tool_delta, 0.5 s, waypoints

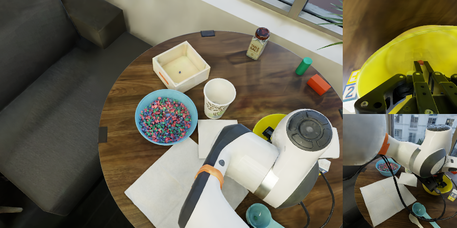R 313 711 252, 26 94 23, -64 -1 77, 9. Camera 742, 1 89 46, 100 -1 0

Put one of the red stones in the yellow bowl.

R498499502501500500491
